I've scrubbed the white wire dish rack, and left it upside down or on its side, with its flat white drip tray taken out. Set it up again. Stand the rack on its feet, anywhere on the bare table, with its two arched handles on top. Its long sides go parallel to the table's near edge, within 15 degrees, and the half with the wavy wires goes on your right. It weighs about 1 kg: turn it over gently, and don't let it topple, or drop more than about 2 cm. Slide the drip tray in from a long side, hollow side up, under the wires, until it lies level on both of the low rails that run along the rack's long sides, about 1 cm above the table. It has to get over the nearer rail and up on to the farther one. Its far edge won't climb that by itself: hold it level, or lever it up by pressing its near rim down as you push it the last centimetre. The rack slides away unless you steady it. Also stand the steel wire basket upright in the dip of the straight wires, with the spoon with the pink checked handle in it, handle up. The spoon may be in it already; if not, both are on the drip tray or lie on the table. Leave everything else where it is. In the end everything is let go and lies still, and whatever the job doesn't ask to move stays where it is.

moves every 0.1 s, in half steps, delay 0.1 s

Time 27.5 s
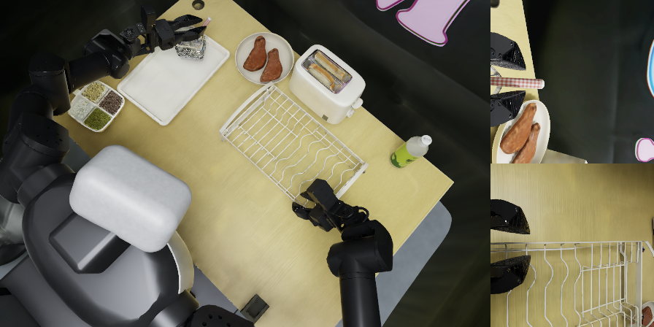C575 R539778296459582540569500572030e548694192 L466774448586525545547500412027e379713353

hold
L485490492500504506500
L468486483499506511500
L447484477497512524506
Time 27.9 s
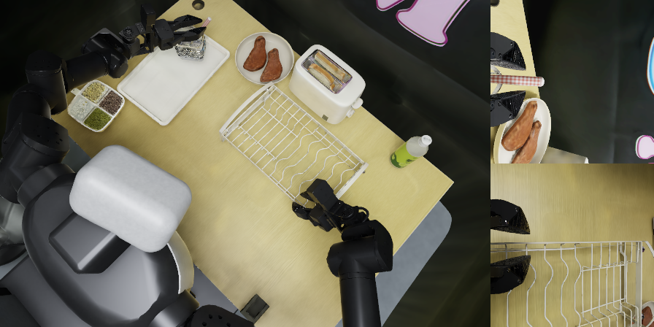C575 R539778296459582540569500572030e548694192 L465773446586526544545501411027e376710354

L447488467494518529506
L458484474495524539505
L471490477493528549500
L480480483493530549500
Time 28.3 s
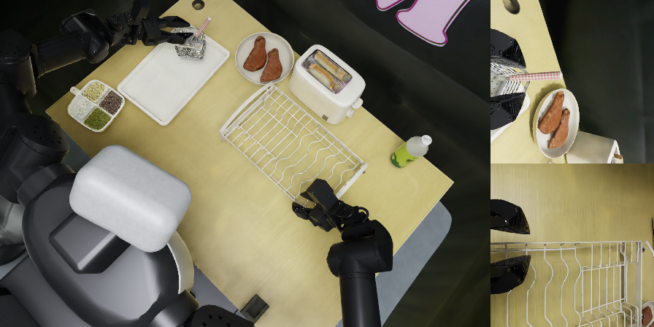C575 R539778296459582540569500572030e548694192 L456773440581551529531506405033e365697356

L479478486494530551500
L481480485494530551500
L485478484493530549500
L490484482492530548500
